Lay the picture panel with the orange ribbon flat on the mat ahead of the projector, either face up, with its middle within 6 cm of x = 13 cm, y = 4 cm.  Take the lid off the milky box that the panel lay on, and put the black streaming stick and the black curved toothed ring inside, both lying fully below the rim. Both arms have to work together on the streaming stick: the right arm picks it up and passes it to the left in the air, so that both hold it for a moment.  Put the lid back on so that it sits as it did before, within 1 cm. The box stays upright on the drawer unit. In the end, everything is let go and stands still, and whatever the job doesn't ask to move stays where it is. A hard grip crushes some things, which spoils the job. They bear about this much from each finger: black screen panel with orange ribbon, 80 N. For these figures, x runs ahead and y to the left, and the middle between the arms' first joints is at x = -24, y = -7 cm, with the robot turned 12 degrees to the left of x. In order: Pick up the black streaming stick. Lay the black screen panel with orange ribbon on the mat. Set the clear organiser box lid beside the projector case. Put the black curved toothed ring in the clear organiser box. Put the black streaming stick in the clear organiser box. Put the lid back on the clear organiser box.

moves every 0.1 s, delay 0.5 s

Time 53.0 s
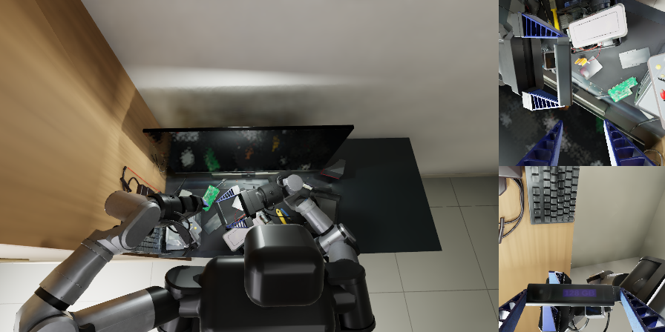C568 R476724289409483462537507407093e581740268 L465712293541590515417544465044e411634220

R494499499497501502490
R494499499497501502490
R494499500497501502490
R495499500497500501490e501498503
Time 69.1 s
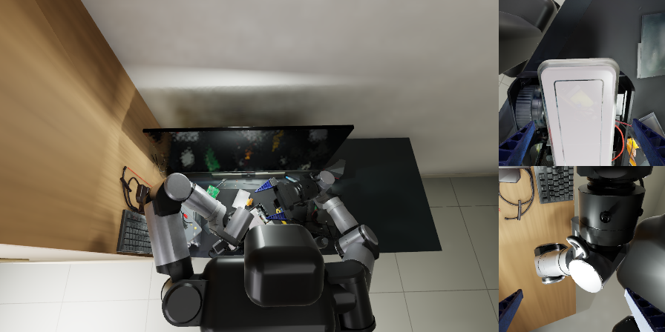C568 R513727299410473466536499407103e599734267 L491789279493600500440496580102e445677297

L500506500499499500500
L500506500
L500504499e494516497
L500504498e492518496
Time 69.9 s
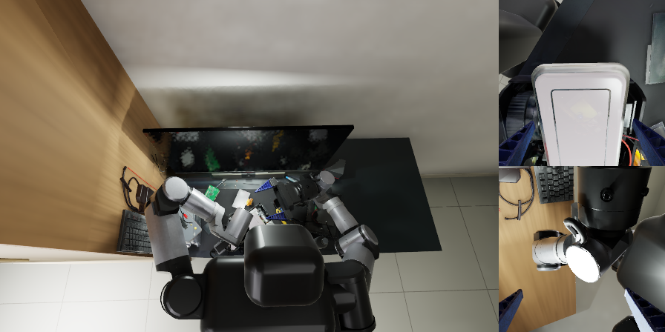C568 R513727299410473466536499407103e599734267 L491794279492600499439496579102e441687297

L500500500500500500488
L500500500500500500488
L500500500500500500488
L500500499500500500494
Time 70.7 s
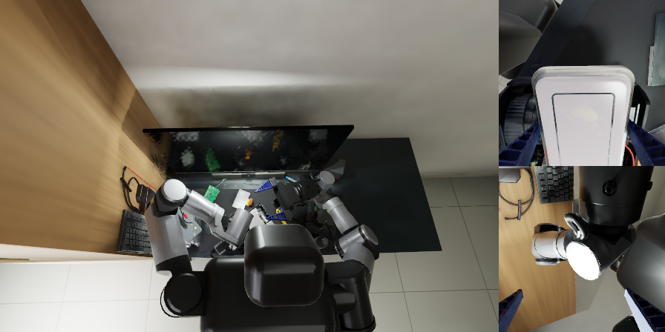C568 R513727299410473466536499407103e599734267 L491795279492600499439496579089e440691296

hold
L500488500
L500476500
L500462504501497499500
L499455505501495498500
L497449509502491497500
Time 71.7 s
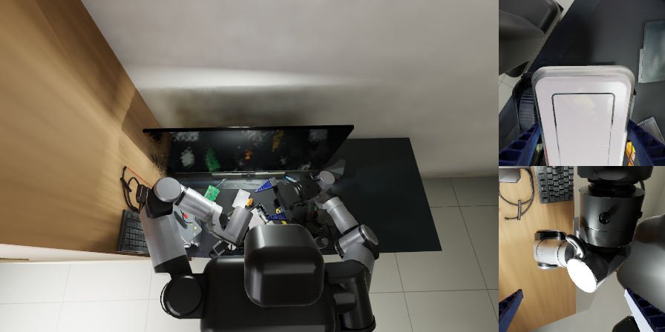C568 R513727299410473466536499407103e599734267 L490782279493600498435497576088e436681295

L498470508502493498500e491471484
L499485505501496499500
L500495503
hold
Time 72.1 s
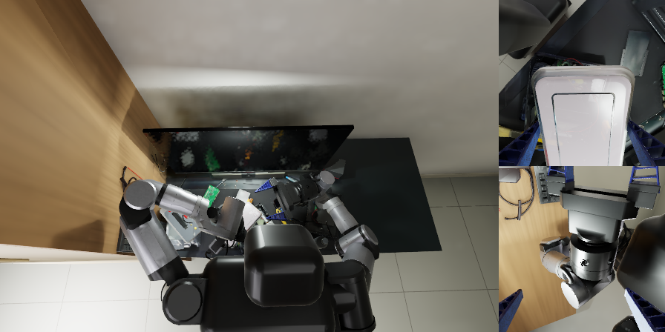C568 R513727299410473466536499407103e599734267 L488760282498600498422499562088e428667289

hold
hold
hold
hold
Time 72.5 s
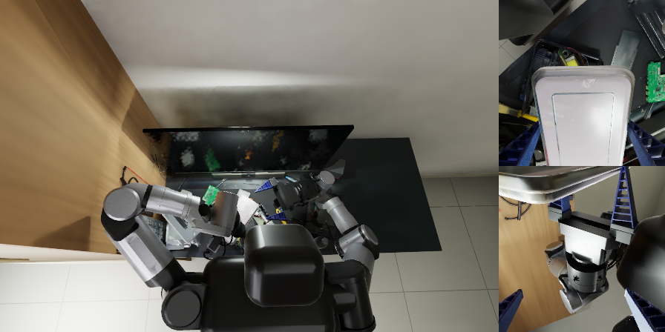C568 R513727299410473466536499407103e599734267 L487753284499600499418500557088e424659285

L500500500e500499500
L497501499499499501500e501496499
L492504496498497503500e503493498
L488506494497494504500e504489497
L485507491496493504500e504486496
L481507491496491505500e505484494
L477506492496488506500e506481493
L474506492496486506500e506479491
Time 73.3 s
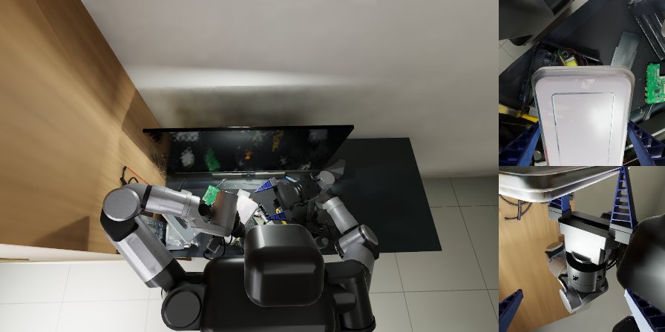C568 R513727299410473466536499407103e599734267 L486753283498600498417499555088e424657284

L473504494497484506500e506478489
L472502496498481506500e506478487
L471501498499479506500e506477485
L471499500500477505500e506477483
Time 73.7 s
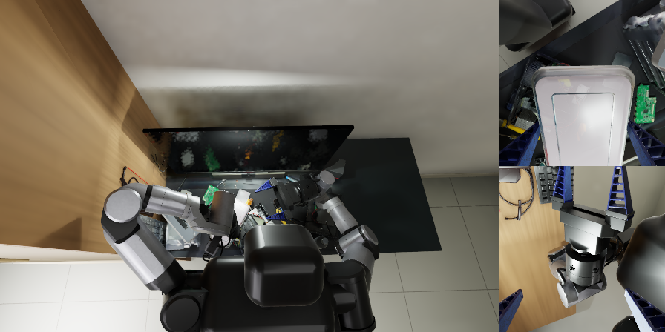C568 R513727299410473466536499407103e599734267 L479756280492599492410497544089e426651282

L473497503502476504500e505478481
L474496506504475503500e504479479
L475494507504475502500e503480478
L476493508505475501500e502482477
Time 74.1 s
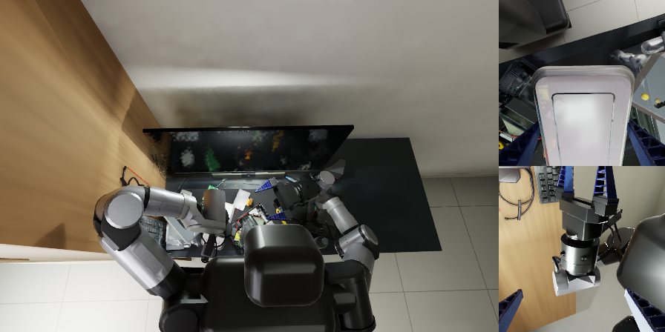C568 R513727299410473466536499407103e599734267 L468757278488598485402490518089e428642276

L478492511507475500500e501484477
L480492511507476499500e501486477
L483492511507478498500e500488479
L484492511507481498500e500490481
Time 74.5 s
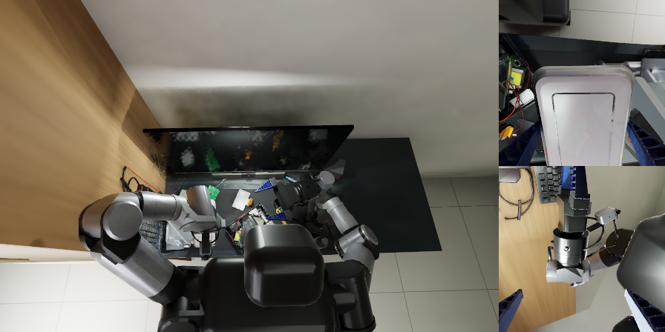C568 R513727299410473466536499407103e599734267 L458755280490598485402487482089e430634268

L486492510506484498500e500492483
L489493507505486499500e500494487
L492495506504490499500e500496491
L495498503502495499500e500498495
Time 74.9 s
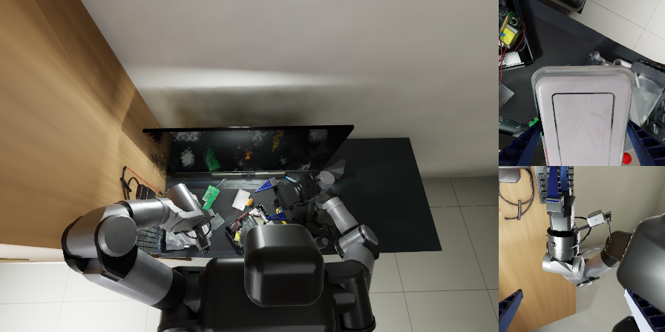C568 R513727299410473466536499407103e599734267 L450752285496600492414493449089e430628259

L497499500e500499498
hold
hold
hold
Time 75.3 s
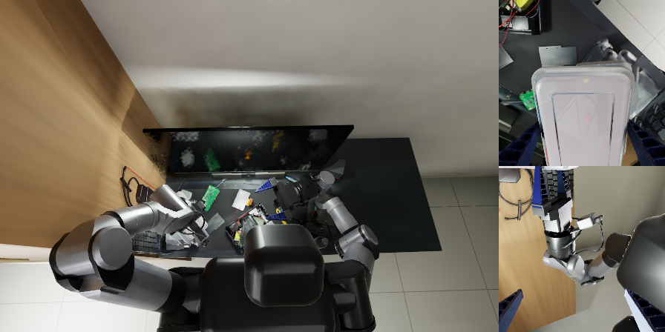C568 R513727299410473466536499407103e599734267 L446749289500600499426499433089e429625254

hold
L492509496
L485519493
L485525489
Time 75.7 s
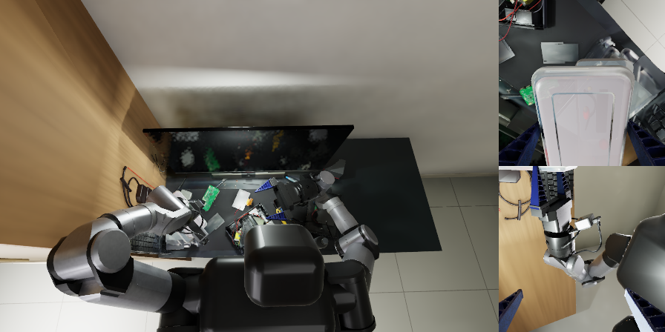C568 R513727299410473466536499407103e599734267 L445749289500600500427500431089e429625254

L488523491
L490519492
L492515494
L496513496
L498511499
L498509500
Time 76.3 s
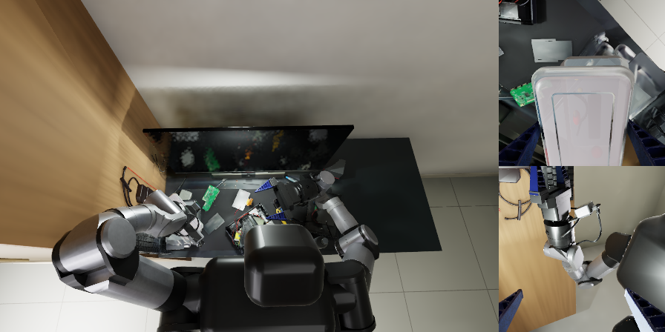C568 R513727299410473466536499407103e599734267 L440757287500600501427501432089e431626258

L499508500
L500507500
L499506500
L499504500
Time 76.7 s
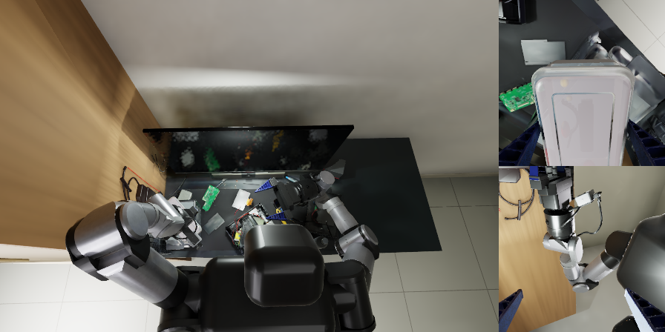C568 R513727299410473466536499407103e599734267 L438763286500600500427500431089e435628265

L500504500
L500505500e508504509
L499504499
L499502499
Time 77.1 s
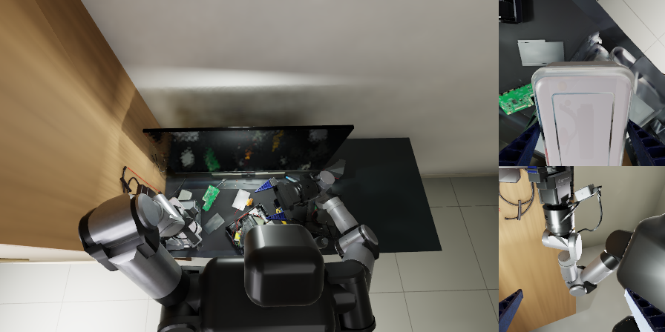C568 R513727299410473466536499407103e599734267 L438765286500600500427500431089e439630269

hold
hold
hold
L500500500500500500515
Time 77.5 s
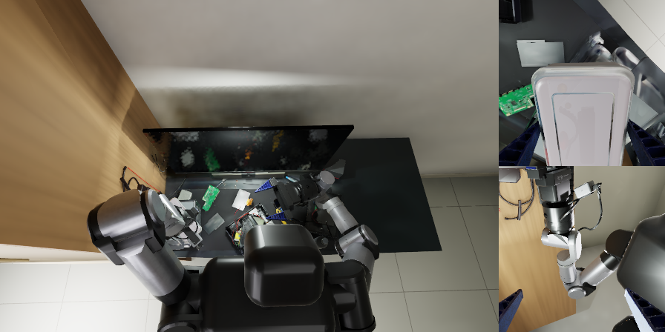C568 R513727299410473466536499407103e599734267 L438767286500600500427500431089e441631272

L500500500500500500515
L500500500500500500511
hold
hold
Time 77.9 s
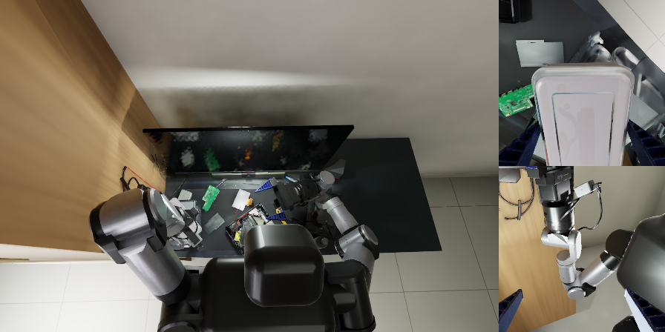C568 R513727299410473466536499407103e599734267 L438767286500600500427500431089e442631272

hold
hold
L500490500
L500481500
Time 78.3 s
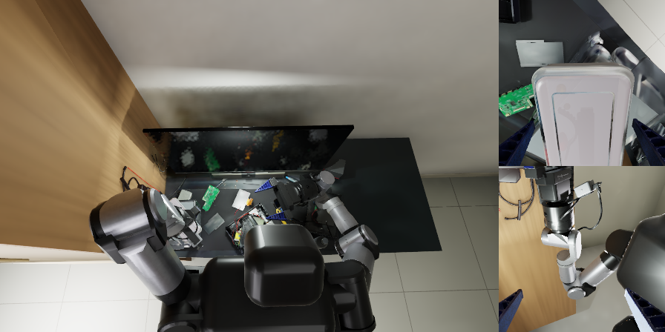C568 R513727299410473466536499407103e599734267 L438767286500600500427500431103e440630271

L502470504
L500464504
L500470506
L499477507
L499488504
L500496503
